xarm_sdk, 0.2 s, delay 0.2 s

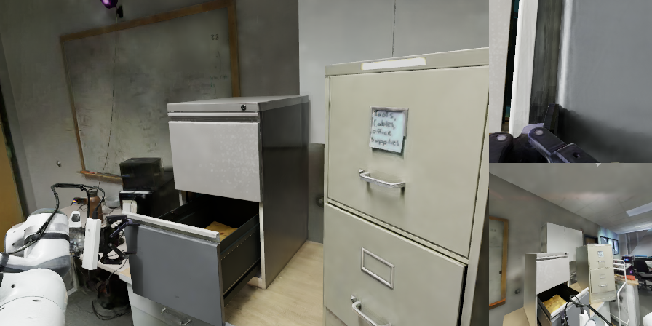R 431 278 271, 91 -30 -28, -31 -3 -95, 88. Camera -174 -560 735, 81 54 -23, 55 -83 -5
arm.set_servo_cartesian([430.5, 277.5, 270.7, -106.6, -7.0, -106.2])
arm.set_gripper_position(850)

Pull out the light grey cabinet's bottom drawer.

arm.set_servo_cartesian([395.1, 273.6, 241.9, -111.1, -7.6, -104.7])
arm.set_gripper_position(849)
